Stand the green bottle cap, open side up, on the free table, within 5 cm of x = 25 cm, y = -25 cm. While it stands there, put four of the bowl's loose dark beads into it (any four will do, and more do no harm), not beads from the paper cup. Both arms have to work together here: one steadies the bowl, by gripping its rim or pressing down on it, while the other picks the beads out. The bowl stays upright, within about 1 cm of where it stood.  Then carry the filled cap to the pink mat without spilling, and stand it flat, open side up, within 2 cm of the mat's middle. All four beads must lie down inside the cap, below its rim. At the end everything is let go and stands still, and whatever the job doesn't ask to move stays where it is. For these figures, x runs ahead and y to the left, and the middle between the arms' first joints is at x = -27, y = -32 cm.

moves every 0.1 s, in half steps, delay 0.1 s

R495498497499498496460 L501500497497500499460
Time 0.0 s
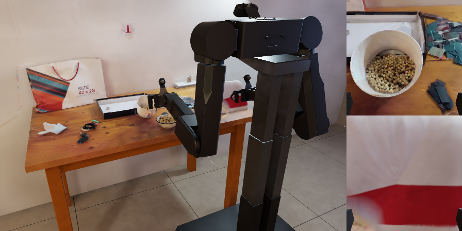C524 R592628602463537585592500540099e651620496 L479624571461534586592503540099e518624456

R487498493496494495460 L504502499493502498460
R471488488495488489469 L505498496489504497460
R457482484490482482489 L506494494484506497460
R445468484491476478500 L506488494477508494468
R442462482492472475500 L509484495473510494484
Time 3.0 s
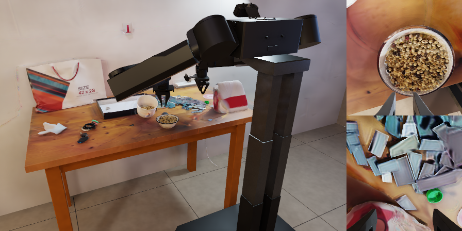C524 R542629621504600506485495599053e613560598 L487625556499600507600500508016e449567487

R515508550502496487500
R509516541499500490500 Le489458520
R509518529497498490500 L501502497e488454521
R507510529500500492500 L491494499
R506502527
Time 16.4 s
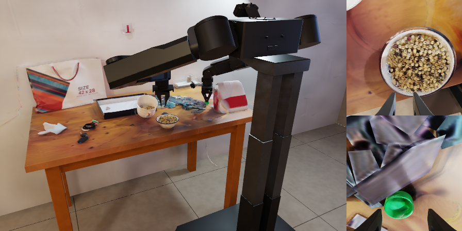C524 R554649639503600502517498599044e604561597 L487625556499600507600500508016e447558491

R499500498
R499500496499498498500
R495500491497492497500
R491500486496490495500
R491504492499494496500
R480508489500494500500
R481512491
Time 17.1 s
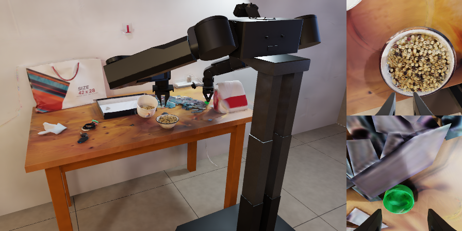C524 R555649638505600499515500599044e604562596 L487625556499600507600500508016e447558491

R484514490
R489512491
R489510491
R487506492
R485504492
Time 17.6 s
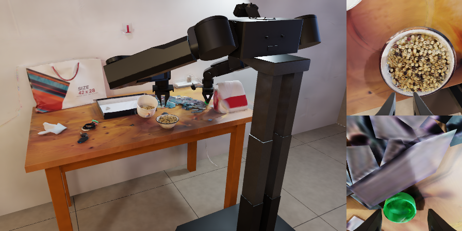C524 R555651638504600499515500599044e602562596 L487625556499600507600500508016e447558491

R484502490
R485500492
R486502490501494497500
R484502490
R487500492
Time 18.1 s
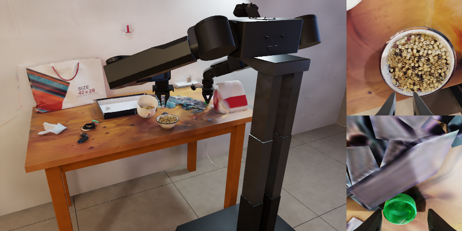C524 R554651638505600500514500599044e601563595 L487625556499600507600500508016e447558491

R490500495
hold
hold
hold
R500498500500500500481
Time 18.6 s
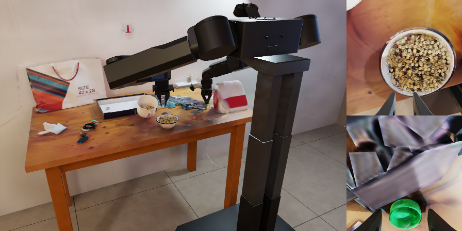C524 R553652637505600500513500599044e600563595 L487625556499600507600500508016e447558491

R500498500500500500481
R500500500500500500490
hold
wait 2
R501494502
R503488503
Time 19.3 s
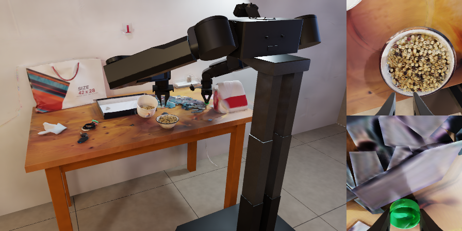C524 R553652637506600500513500599027e600562595 L487625556499600507600500508016e447558491

R502472506
R504460507
R501432510
R497412509502506506500
R467428489502508508500
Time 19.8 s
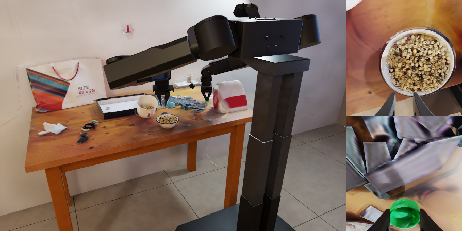C524 R553642636508600499514500599027e605560597 L487625556499600507600500508016e447558491

R446454469500512508500
R446474460498510507500
R441488453500508506500
R435496447500512506500
R429500438498510507500
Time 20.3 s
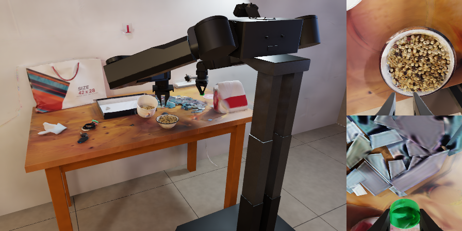C524 R542635629505600502528497596027e606558598 L487625556499600507600500508016e447558491

R448500453495506506500
R452498459497508505500
R451498463499516504500e466496492
R438500448497512505500e457496488
R452496460501504502500
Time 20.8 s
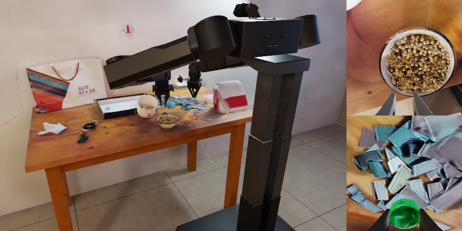C524 R530636620502600500538499593027e600561596 L487625556499600507600500508016e447558491

R449490465501508504500
R450494467501514504500
R435494453499514504500
R450496459497508505500
R455506464497510505500
